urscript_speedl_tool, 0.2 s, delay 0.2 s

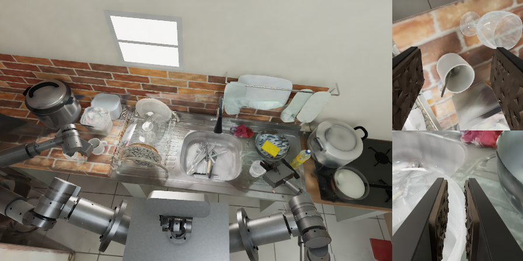R 432 1234 514, -49 41 77, 87 14 48, 10. L -556 1012 482, -31 94 15, -86 -34 37, 43. Camera 1328, 2 86 51, 100 -3 0

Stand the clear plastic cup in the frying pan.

speedl(in_tool([0.003, 0.000, 0.004, 0.00, 0.00, 0.00]), a=5) # right
rq_move(255) # right
speedl(in_tool([0.000, 0.000, 0.000, 0.00, 0.00, 0.00]), a=5) # left
rq_move(111) # left
